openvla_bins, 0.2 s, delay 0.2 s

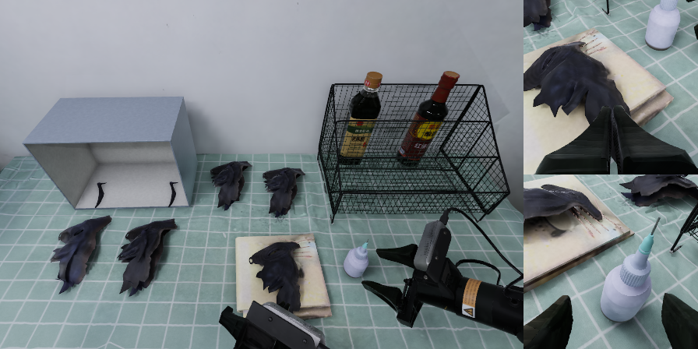R 213 176 517, -65 -3 76, 56 -70 45, 63. L 34 226 462, 44 -16 88, 86 37 -36, 0. Camera 561, 1 -69 -72

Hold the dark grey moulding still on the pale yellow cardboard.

130 129 131 127 117 128 163 128 127 128 127 128 128 0
